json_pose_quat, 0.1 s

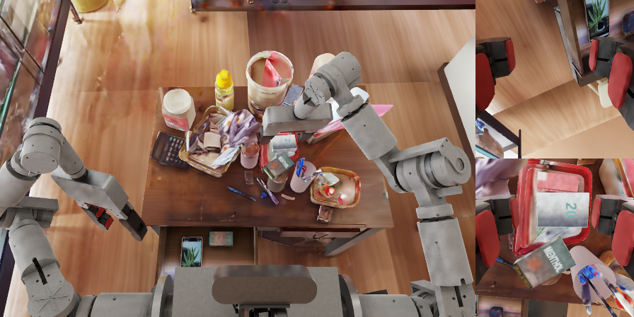R 558 -119 173, 24 3 -97, 9 -100 -1, 106. L 249 393 136, -27 -14 -95, -34 -91 23, 106. Camera 14 46 1226, 40 -1 -92, 0 -100 1
{"right": {"position": [0.558, -0.119, 0.173], "rotation": [0.008, -0.992, -0.043, -0.123], "gripper": 0.106}, "left": {"position": [0.249, 0.393, 0.136], "rotation": [0.096, 0.971, -0.186, -0.119], "gripper": 0.106}}

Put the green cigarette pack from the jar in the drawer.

{"right": {"position": [0.565, -0.125, 0.127], "rotation": [0.008, -0.993, -0.042, -0.105]}}
